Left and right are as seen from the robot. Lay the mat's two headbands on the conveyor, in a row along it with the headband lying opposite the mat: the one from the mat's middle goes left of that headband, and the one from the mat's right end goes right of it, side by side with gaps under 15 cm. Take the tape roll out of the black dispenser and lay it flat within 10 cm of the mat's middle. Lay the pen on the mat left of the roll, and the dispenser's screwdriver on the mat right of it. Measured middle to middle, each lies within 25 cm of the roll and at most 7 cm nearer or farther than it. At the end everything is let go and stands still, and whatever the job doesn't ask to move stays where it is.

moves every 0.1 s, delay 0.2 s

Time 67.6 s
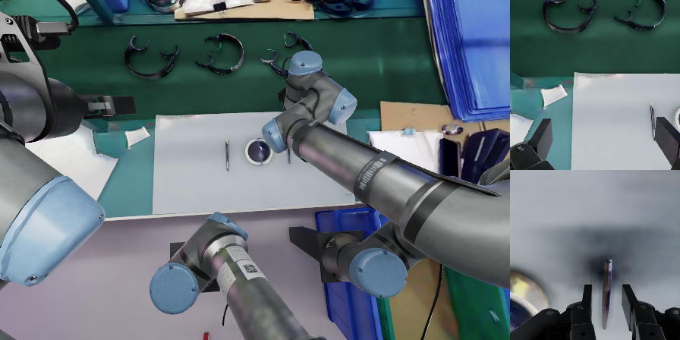C579 R537693311502593463600500505028 L435599300497589546600500507088

R500488500
R500476500
R504455501503500500500
R508445502506500501500
R525436501513500501540
R539437500516500502540
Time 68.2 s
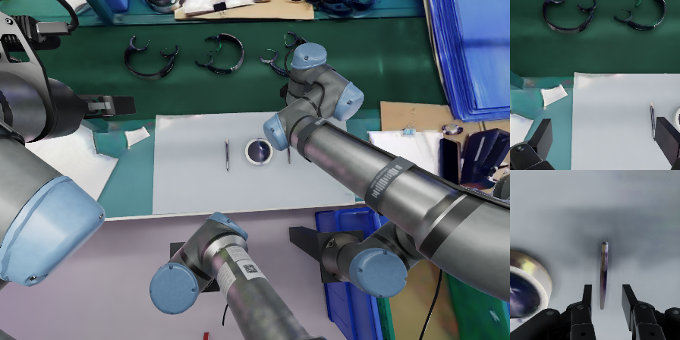C579 R539681311502594466600499506028 L435599300497589546600500507088

R557442498518500501540
R563448497517499501540
R564454496516499501534
R561457496515500501522
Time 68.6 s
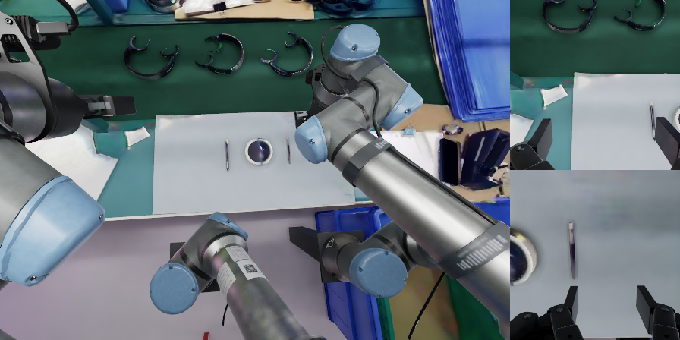C579 R553662310501599483600500506060 L435599300497589546600500507088

R546468497509500501509
R533477498505500500500
R514490499
R506494500
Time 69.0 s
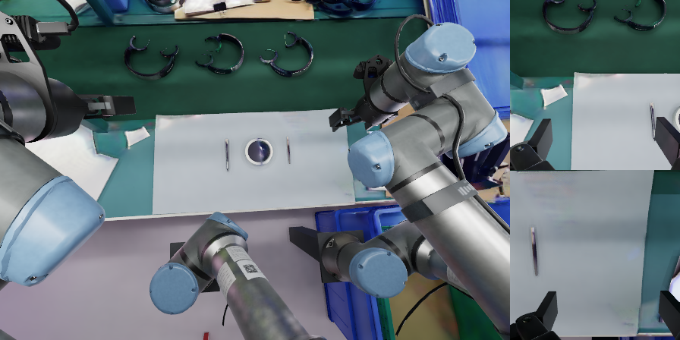C579 R573648309500600499600500506088 L435599300497589546600500507088

hold
hold
hold
hold
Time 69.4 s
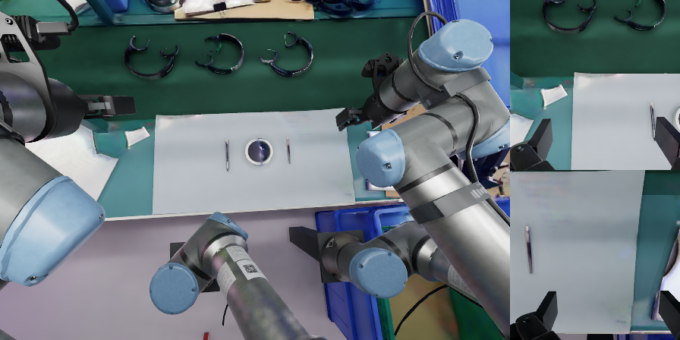C579 R575646309500600500600500506088 L435599300497589546600500507088

hold
hold
hold
hold
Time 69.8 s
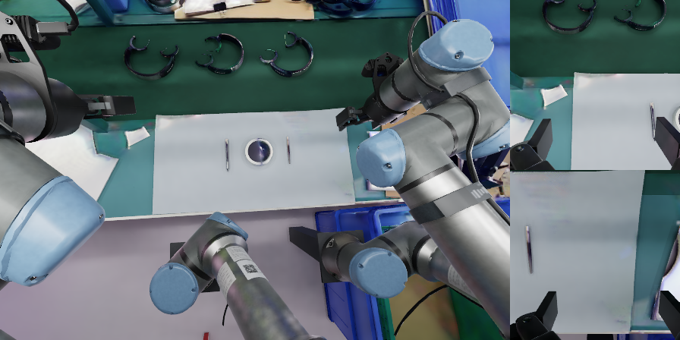C579 R575646309500600500600500506088 L435599300497589546600500507088

hold
hold
hold
hold
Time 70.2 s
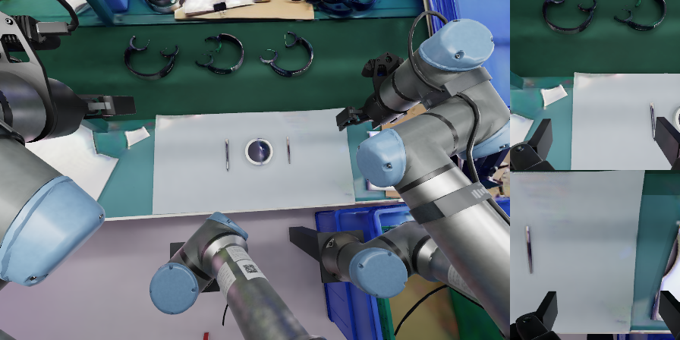C579 R575646309500600500600500506088 L435599300497589546600500507088

done
